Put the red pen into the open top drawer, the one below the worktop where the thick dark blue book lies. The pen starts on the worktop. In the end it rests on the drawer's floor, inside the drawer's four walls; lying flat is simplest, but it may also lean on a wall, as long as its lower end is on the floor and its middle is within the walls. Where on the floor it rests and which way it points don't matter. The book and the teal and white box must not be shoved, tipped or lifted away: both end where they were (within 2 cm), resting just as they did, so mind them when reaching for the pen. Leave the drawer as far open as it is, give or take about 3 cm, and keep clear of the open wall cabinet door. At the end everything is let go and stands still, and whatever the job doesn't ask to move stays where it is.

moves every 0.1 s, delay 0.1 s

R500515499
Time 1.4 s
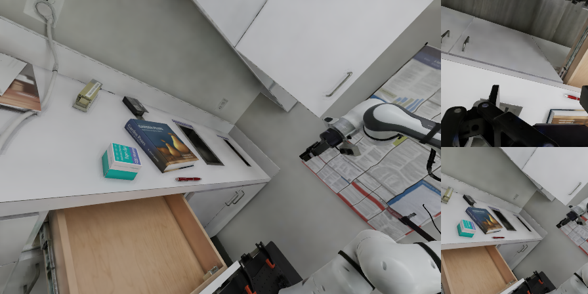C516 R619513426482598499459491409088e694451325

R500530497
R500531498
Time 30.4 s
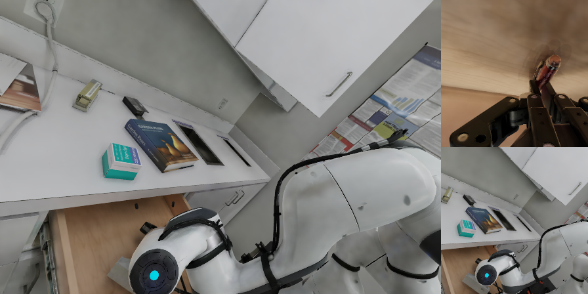C516 R536624364513564576401500517011e596484314

hold
hold
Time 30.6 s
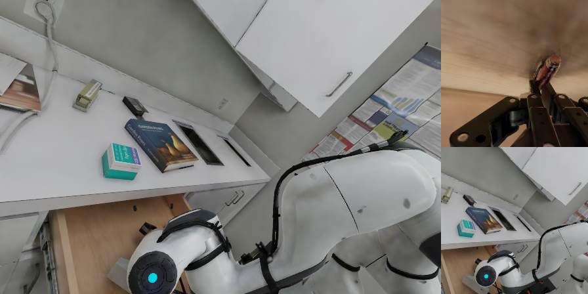C516 R536625363513564576401500517011e596485314

hold
R501499500499500500525
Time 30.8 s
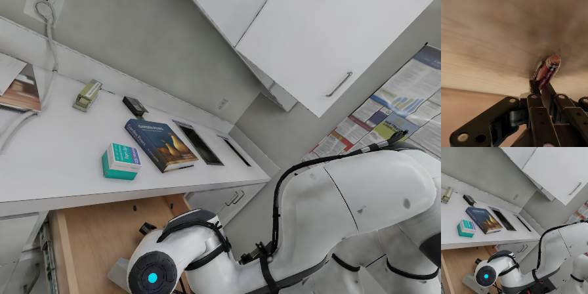C516 R536625363513564576401500517011e596485314

R501499500499500500525
R501499500499500500524
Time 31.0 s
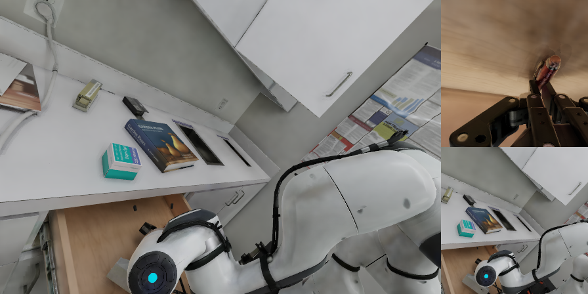C516 R536625363513564576401500517016e596485314

R501499501500500500515
R501499501500500500505
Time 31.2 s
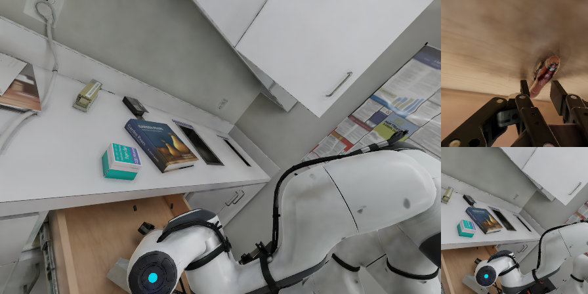C516 R536625363513564576401500517033e596485314

R501499501
R501499501
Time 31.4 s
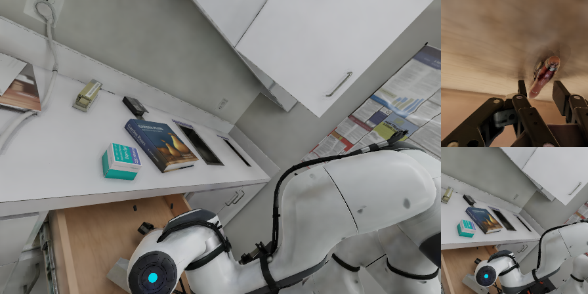C516 R536625363513564576401500517036e596485314

R501499501
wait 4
R502481498492500501510
R503464496485500503510
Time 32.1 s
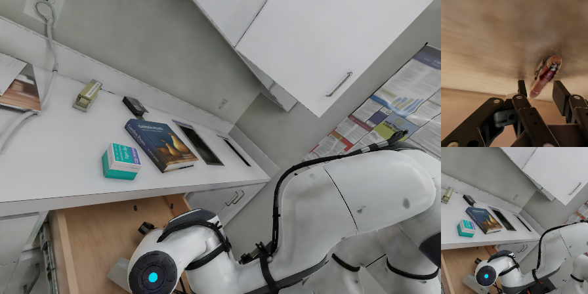C516 R536625364513564576401500517037e597484314

R505447495478500503518
R509434495474500503511
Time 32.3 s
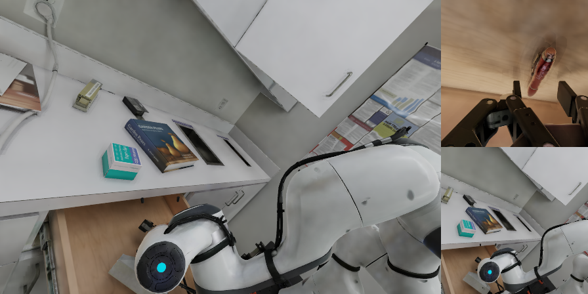C516 R535622363511569572401499517047e598480317

R512429494472499503519
R515429491472499504511
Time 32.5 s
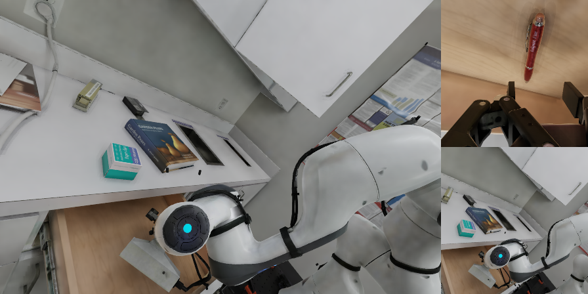C516 R534613363510577563402499517057e604471323

R516432488472498504520
R516434487472498504511
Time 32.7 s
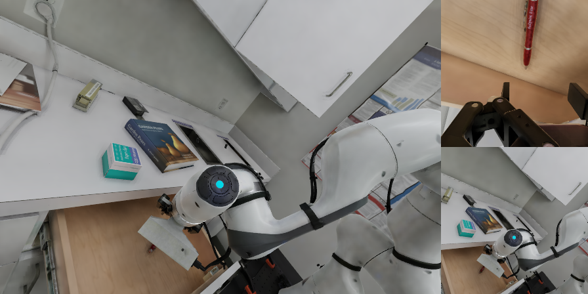C516 R535603363508585552402499518067e611461330

R515436487473498504520
R514437488473497504511
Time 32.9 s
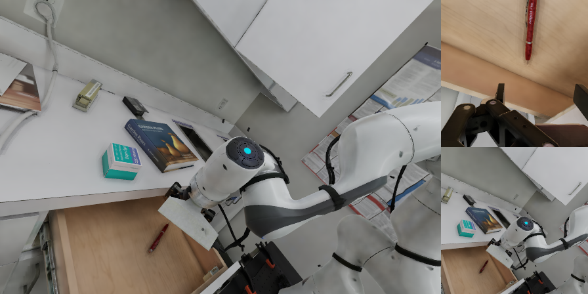C516 R536594362507592539402499519078e620454336

R511456490481497503510
R509474493489497501500
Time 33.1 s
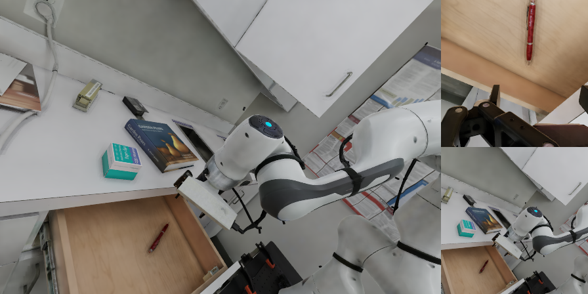C516 R537585361504596527402499519088e629450340

R508491493496498499500
R506500493498498498500
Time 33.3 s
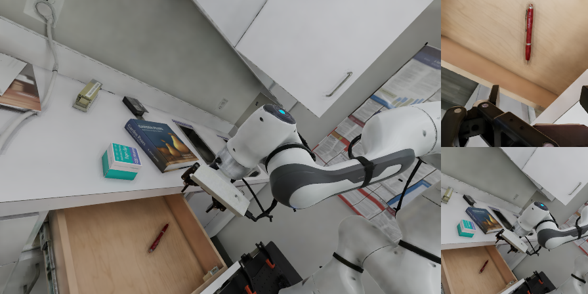C516 R538580361502598522402498518088e634447342

R504503494499498498500
R502501496
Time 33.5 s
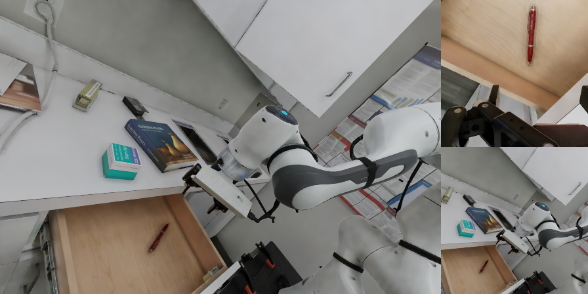C516 R539580359502598522402499518088e634447342

hold
hold
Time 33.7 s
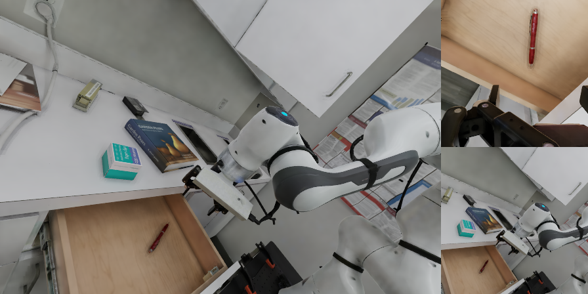C516 R540580359503598521401499517088e634447342

hold
hold
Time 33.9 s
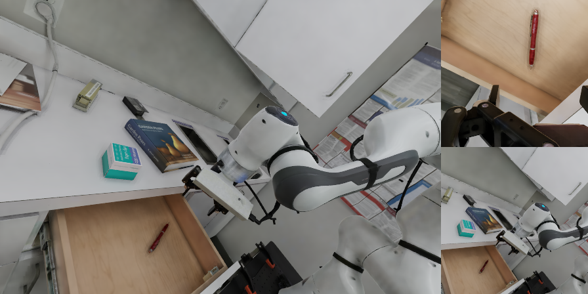C516 R540580359503598521401499516088e634447342

hold
hold
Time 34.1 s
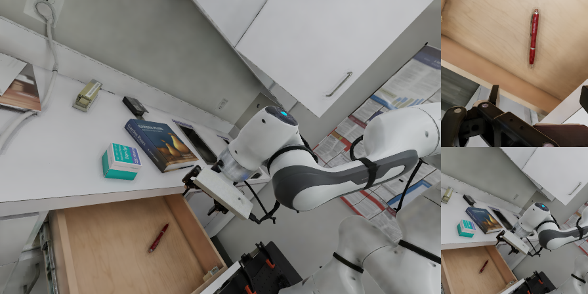C516 R540580359503598521401500516088e634447342

hold
hold
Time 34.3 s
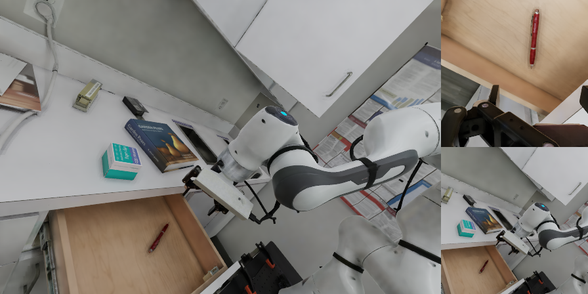C516 R540580359503598521401500516088e634447342

hold
hold
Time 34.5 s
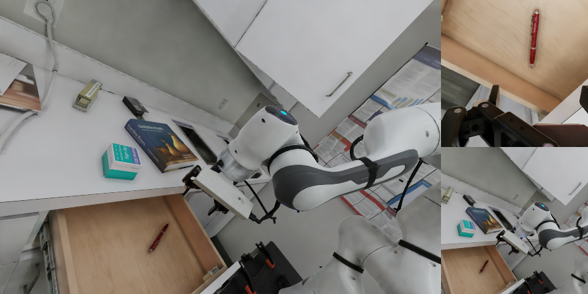C516 R540580359503598521401500516088e634447342

hold
hold
